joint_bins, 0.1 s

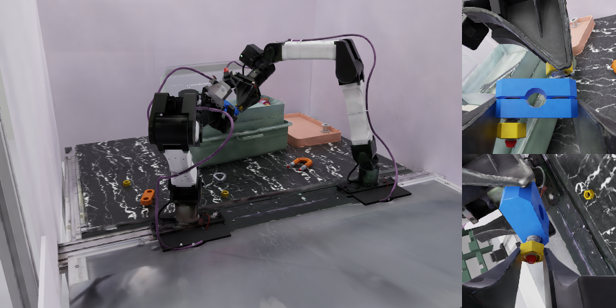R joints 37 106 102 -56 -53 24, 228 52 255, -25 81 -52, 35 -43 -83, 21. L joints -23 50 15 48 40 19, 235 94 240, 43 -89 17, -77 -46 -45, 70. Camera -919 553 583, 86 -35 -37, -38 -93 0

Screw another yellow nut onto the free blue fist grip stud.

126 124 117 137 127 163 0 129 129 128 129 129 128 80
